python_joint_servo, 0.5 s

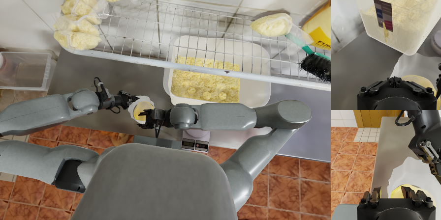R joints 23 48 -72 135 79 -40 3, 215 119 148, -5 67 -74, 100 7 0, 48. L joints 82 17 -27 -138 -78 21 1, 329 140 152, 38 -55 -74, -82 -57 0, 3. Camera 124 -33 963, 20 3 -98, 15 -99 0
right.servo_j([0.402, 0.833, -1.258, 2.361, 1.378, -0.704, 0.050])
right.gripper.move(0.048)
left.servo_j([1.435, 0.304, -0.479, -2.406, -1.362, 0.370, 0.023])
left.gripper.move(0.003)

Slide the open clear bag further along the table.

right.servo_j([0.651, 0.693, -1.256, 2.434, 1.513, -0.702, -0.087])
right.gripper.move(0.050)
left.servo_j([1.436, 0.327, -0.474, -2.406, -1.373, 0.349, 0.019])
left.gripper.move(0.000)
